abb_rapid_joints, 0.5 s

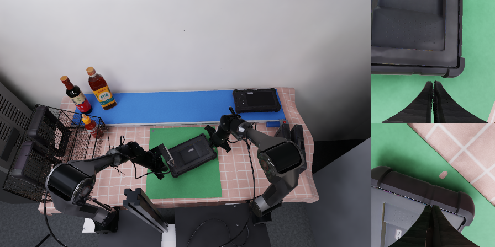R joints 20 96 -54 15 46 60, 278 -144 67, 4 24 -97, -76 -63 -18, 0. L joints -31 88 -35 -53 36 73, 181 73 60, -1 -47 -88, -89 -39 22, 0. Camera -140 -20 965, 51 -1 -86, -5 -100 -2
T_ROB_R: MoveAbsJ [19.7,96.4,-53.8,14.8,45.7,60.3], vmax, fine, tool0;
T_ROB_R: g_MoveTo 0.0;
T_ROB_L: MoveAbsJ [-31.4,87.9,-35.2,-52.6,36.1,73.4], vmax, fine, tool0;
T_ROB_L: g_MoveTo 0.0;

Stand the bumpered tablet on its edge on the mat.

T_ROB_R: MoveAbsJ [-0.1,92.8,-40.4,47.9,42.8,22.9], vmax, fine, tool0;
T_ROB_L: MoveAbsJ [-28.7,94.8,-26.8,-80.4,33.3,106.0], vmax, fine, tool0;
